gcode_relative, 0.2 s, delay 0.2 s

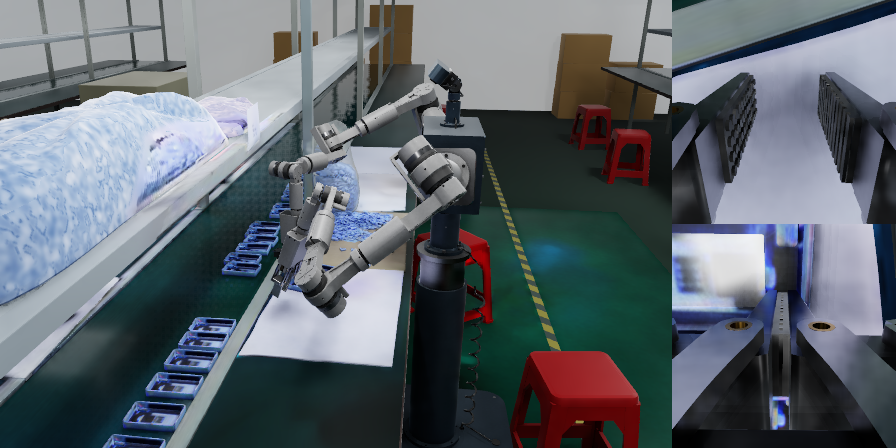R 393 59 30, 0 0 -100, 95 -31 0, 0. L 410 220 59, 35 -11 -93, -31 -95 0, 32. Camera 36 1767 831, 13 -93 -34, -99 -14 0

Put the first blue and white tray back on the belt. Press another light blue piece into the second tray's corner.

T1 G91 G1 X-1.3 Y1.8 Z6.4 A0.1 B0.1 C0.2 S0.0
T2 G91 G1 X0.0 Y0.0 Z0.0 A0.0 B0.0 C0.0 S33.5
